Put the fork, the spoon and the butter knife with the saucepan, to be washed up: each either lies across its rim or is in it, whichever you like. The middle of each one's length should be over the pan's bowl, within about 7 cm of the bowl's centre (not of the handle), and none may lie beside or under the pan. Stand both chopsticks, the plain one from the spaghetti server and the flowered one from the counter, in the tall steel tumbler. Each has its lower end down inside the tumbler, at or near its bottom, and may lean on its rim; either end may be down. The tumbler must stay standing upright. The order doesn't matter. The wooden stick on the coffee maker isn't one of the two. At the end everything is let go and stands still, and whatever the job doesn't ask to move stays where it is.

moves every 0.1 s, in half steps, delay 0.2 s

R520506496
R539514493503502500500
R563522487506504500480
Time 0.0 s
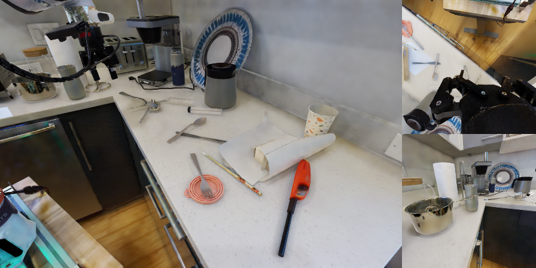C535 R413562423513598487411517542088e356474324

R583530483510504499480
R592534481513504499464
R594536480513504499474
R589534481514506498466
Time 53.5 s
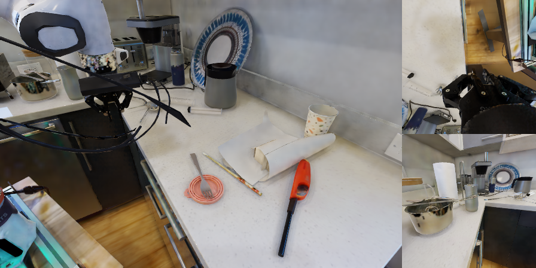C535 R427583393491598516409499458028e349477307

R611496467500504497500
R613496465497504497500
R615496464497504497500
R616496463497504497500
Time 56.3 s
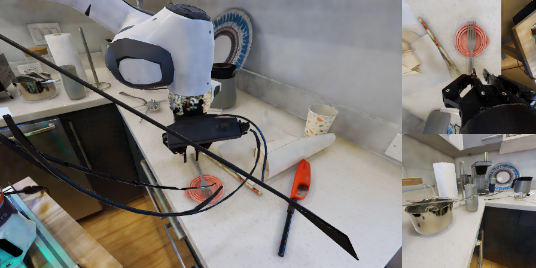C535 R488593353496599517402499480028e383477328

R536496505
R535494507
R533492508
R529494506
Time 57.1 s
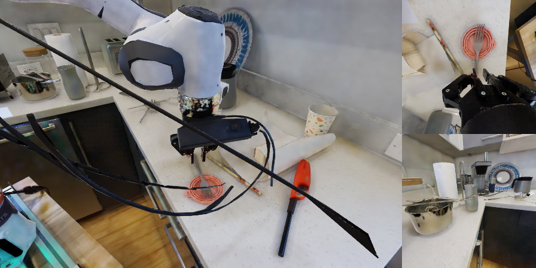C535 R493594353496599517403500477028e387479331

R496498501
R496498501
R494498500
R496498501
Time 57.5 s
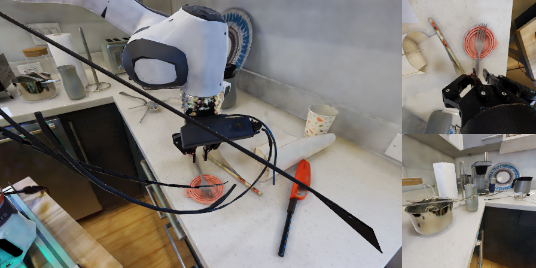C535 R494593353496599516403499477028e388479331

R496498501
R496498501
R496498501
R496498501
R494512500
R494524500502500499500
R493536498
R497542497
R505542496500498497500
R507536496
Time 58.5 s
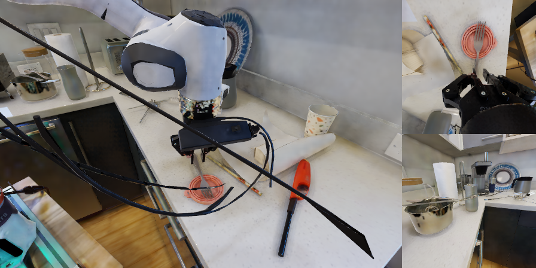C535 R492595353494598517403499477028e388479331

R510534496
R512532495
R512532495
R512534495
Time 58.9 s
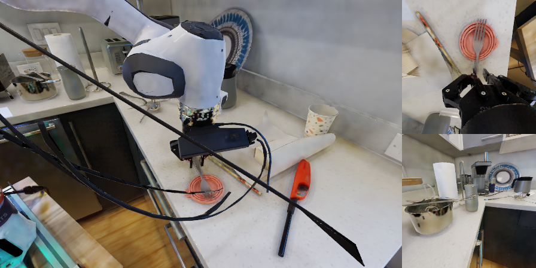C535 R492599353494598518403498477028e389480332

R512530495
R510524496
R510518496
R510514496
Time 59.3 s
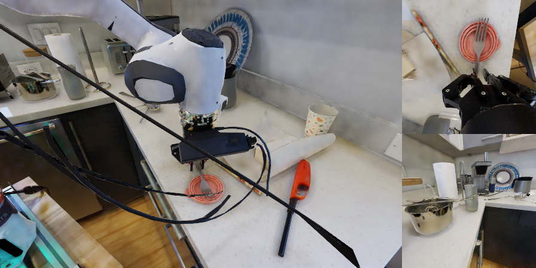C535 R492602353494598518403498477028e391480333

R510514496
R510514496
R506512498
R504510499
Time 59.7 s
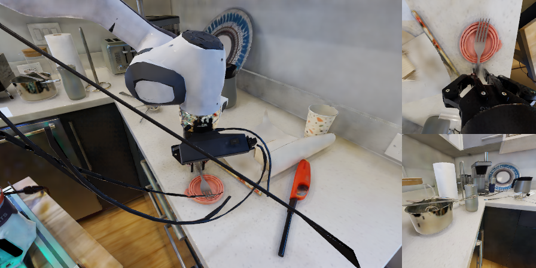C535 R492602353494598518403499477028e391480334

R503504500
hold
hold
R500498500500500500472
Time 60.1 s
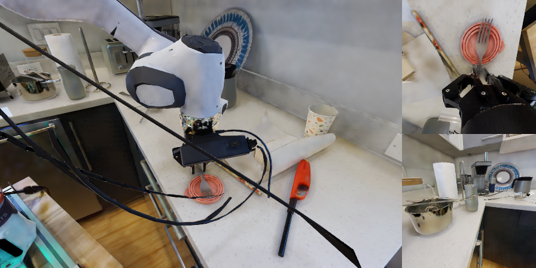C535 R493604353496598517403500476028e392481334

R500498500500500500472
R500498500500500500475
R500498500500500500485
R500498500500500500490
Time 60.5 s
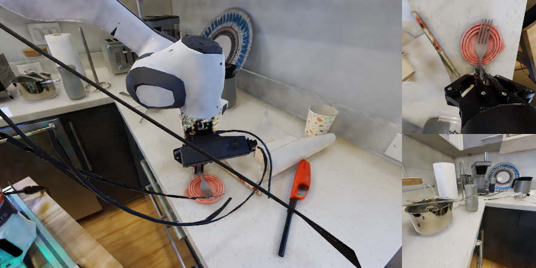C535 R493604353496598517403500476012e392481334

R500498500500500500490
R500498500500500500490
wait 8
R500480500
R500464500
R498440501
R490422501
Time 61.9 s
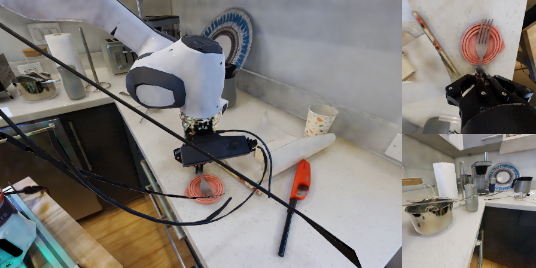C535 R493604353496598517403500476010e391481334

R465424512
R442432524
R424444534
R408462543495500504490
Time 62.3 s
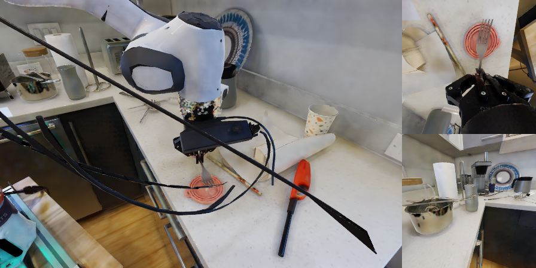C535 R493594355497598519403502475010e387479331

R398472547497498503490
R395480547
R393484545497496503490
R395486544497496503490
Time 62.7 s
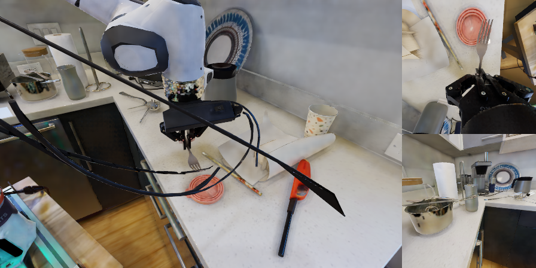C535 R484588362496598518403501474010e378476326

R398488544497494503490
R398490544497494500490
R399492543497494500490
R401494541497494500490
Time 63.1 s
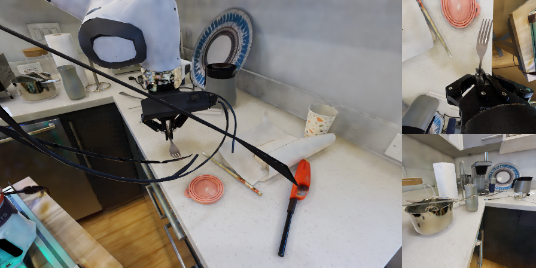C535 R470585370495598518405501470010e369474321

R402494543497494500490
R404494541497494500490
R406496542497492500490
R405496540497492500490
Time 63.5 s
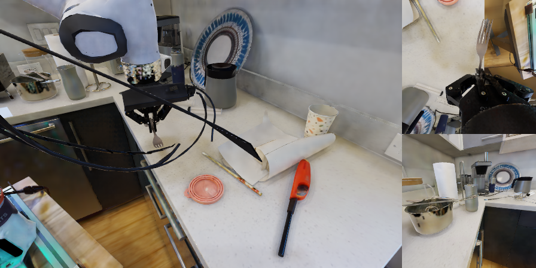C535 R457584378494598518406500465010e362474316

R405496540497492500490
R405496540497494500490
R406494542497494500490
R405494543497494500490
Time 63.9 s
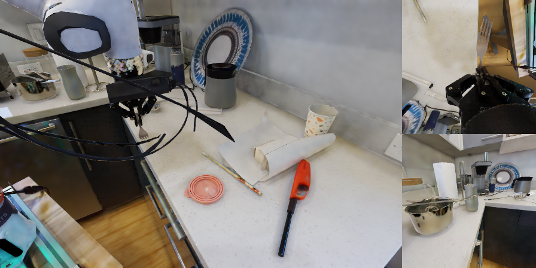C535 R445583386493598518408500460010e356475312

R406494542497494500490
R405494543498494501490
R405494543498494501490
R403494544500494503490
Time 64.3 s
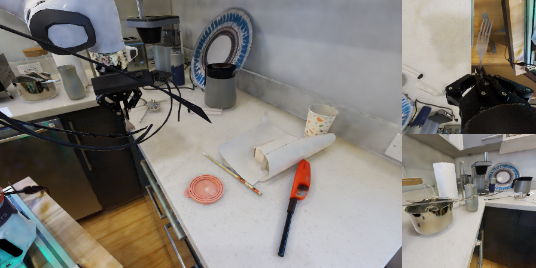C535 R433581393493598516411501455010e351476309

R402494546498494504490
R402494546498494504490
R403494544498494504490
R403494544500494506490
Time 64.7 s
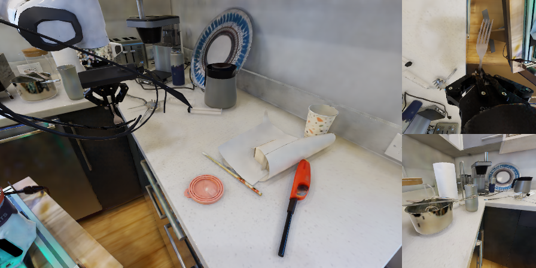C535 R420580401493598516413502450010e349477306

R403494544500494506490
R405494543500494506490
R405494543498494504490
R405494543498494504490
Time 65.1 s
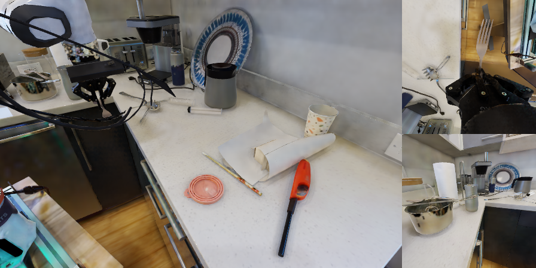C535 R408579409492598516416502445010e348477305

R407492546498494504490
R407490549498494504490
R410488552498494504490
R411488556498494504490
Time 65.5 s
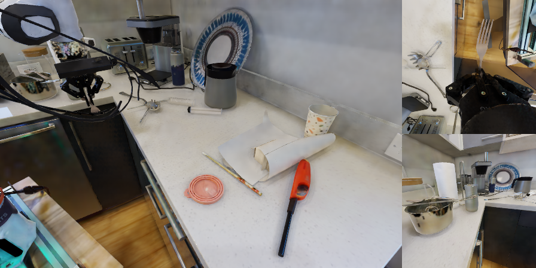C535 R394579415491598515420502441010e348477304

R412490558498494504490
R412494560497494505490
R413496562497494505490
R413496565497494505490
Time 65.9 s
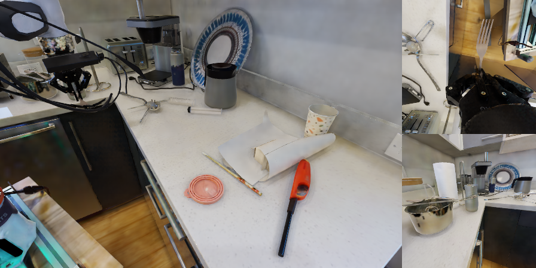C535 R382576422491598515423503436010e348477304

R412496566497494505490
R412496566498494504490
R412496569498494504490
R409498569498494504490
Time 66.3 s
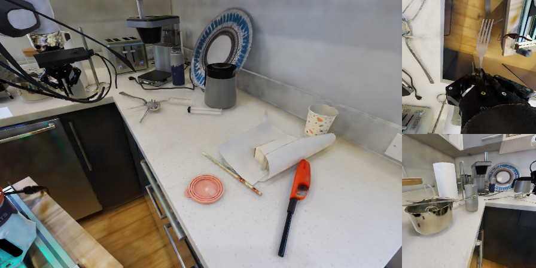C535 R370575429490598514426502432010e349476308

R412498569497494505490
R410498570497494505490
R410498570497494505490
R412498569498494504490
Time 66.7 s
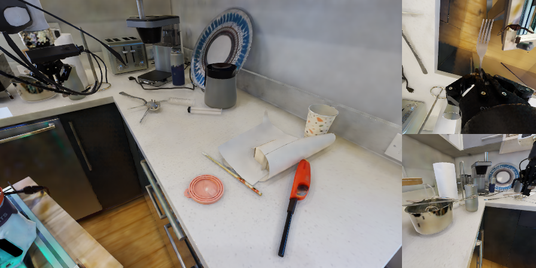C535 R357574437489598514430502428010e351475314

R412498569497494503490
R412500569497494503490
R414500569496494501490
R417500569497494500490
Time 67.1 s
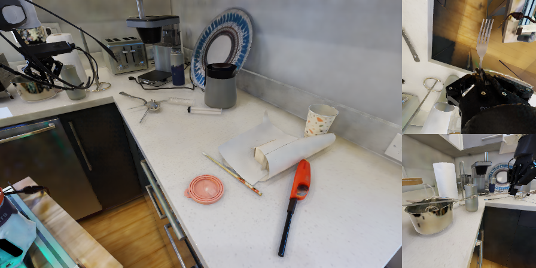C535 R344573445487598513434501425010e352475321

R419500571497494500490
R419500571497494500490
R416502571497492500490
R416502571497492500490
